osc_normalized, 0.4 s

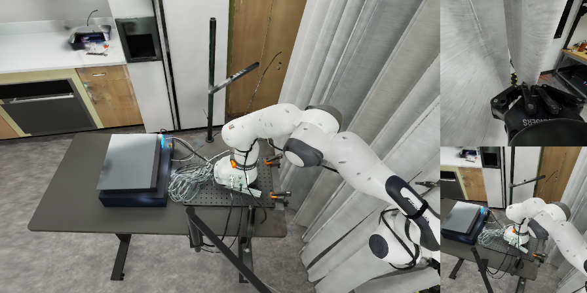R 678 -468 228, 92 2 -38, -1 -100 -8, 8. Camera -116 -743 1155, -1 64 -77, 100 2 0

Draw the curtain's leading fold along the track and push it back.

[-0.054, 0.301, -0.010, -0.008, 0.003, 0.128, 0.99]
